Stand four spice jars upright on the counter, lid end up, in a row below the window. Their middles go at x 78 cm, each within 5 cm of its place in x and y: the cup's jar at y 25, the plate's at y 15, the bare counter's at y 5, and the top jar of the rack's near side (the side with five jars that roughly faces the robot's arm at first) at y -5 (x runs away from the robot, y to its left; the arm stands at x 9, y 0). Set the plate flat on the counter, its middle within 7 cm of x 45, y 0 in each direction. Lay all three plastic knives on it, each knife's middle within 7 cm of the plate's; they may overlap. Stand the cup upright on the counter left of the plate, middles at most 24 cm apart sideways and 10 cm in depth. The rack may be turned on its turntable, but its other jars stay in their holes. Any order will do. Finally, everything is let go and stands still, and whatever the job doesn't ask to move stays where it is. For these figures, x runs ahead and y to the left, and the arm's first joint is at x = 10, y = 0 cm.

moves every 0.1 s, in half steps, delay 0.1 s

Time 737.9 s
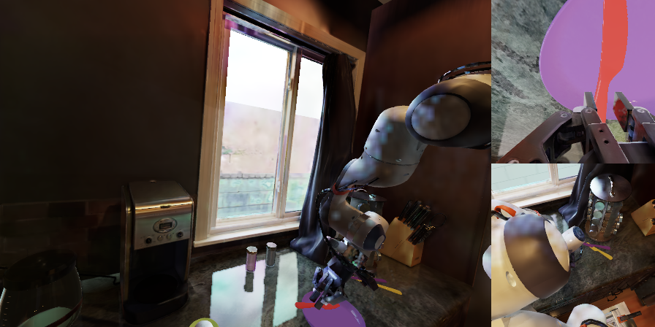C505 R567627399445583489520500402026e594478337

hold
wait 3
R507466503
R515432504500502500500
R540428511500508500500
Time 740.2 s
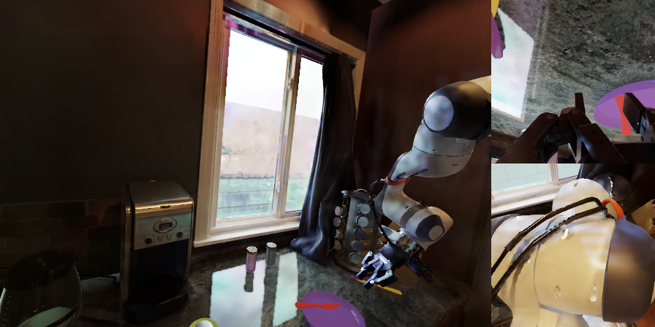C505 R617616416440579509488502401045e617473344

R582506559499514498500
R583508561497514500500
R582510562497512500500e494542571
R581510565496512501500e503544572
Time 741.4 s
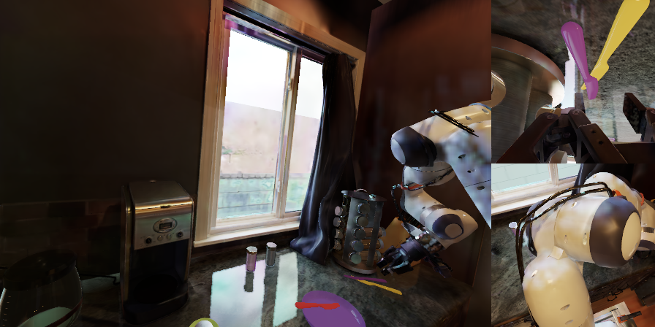C505 R649617437439576523468504405045e620487366

R525514531492506503500
R519516523494506502500
R513520518493504500500
R509522516493504500500
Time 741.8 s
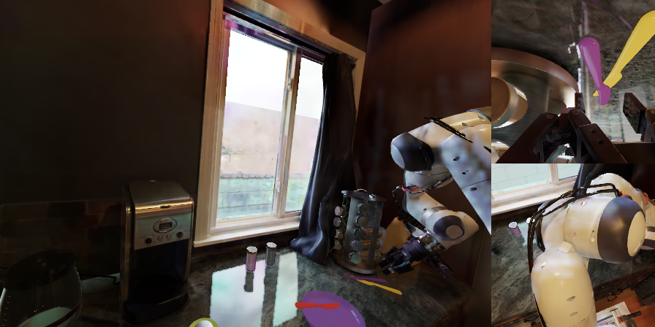C505 R653619440439575524466503406045e622490370

R507520517493502500500
R507520517494504502500
R509518516496504501500
R507512513
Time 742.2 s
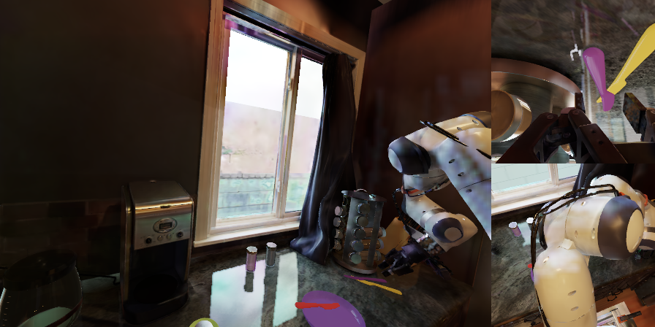C505 R653621441439575524465502406045e623492372

R505508511
R503502510
R500500510
R500500510
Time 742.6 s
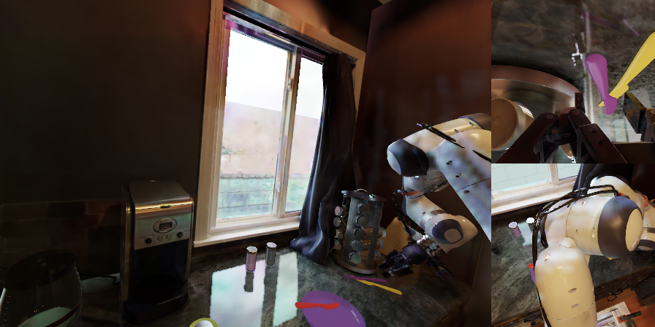C505 R654623442439575525464502407045e623493373

R500500510
R500502507
R501502504
hold
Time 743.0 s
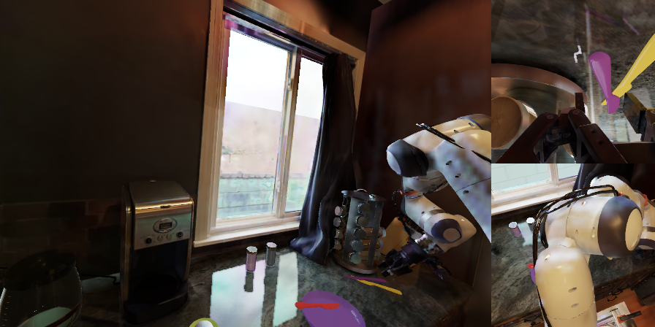C505 R654622443439575524464501407045e623493373

hold
hold
hold
hold
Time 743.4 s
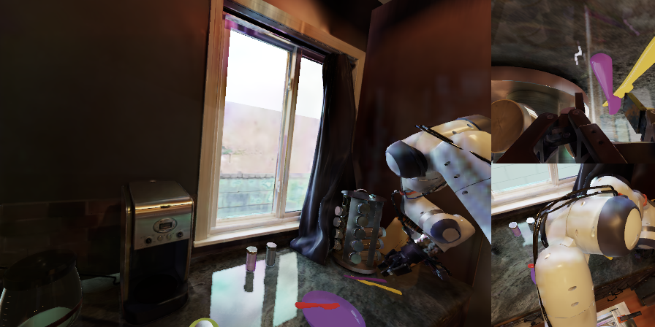C505 R654623443439576524464500407045e623494374

R500512497498498501500
R502524496
R502534496500496500500
R502536496
R502530499
R502518503
